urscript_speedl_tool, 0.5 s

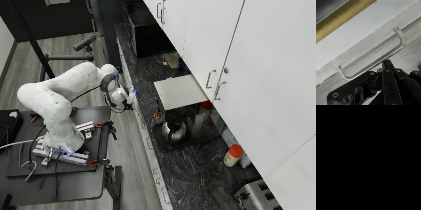R -238 1297 1091, 33 94 1, -30 11 -95, 0. Camera 1162, 0 75 66, 100 0 0

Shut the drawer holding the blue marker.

speedl(in_tool([0.026, -0.019, 0.011, 0.02, 0.00, -0.02]), a=5)
rq_move(255)
